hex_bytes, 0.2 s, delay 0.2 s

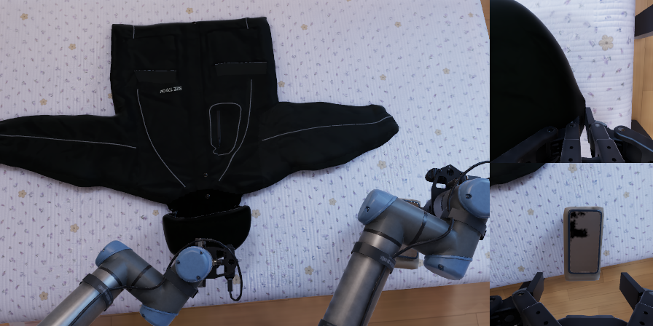R 456 1169 165, 0 100 0, 99 0 -13, 87. L -95 1370 75, 0 100 7, 3 7 -100, 9. Camera 1497, 2 97 26, 100 -2 0

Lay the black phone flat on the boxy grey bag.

80080080080080080000080186886A800800800FF2
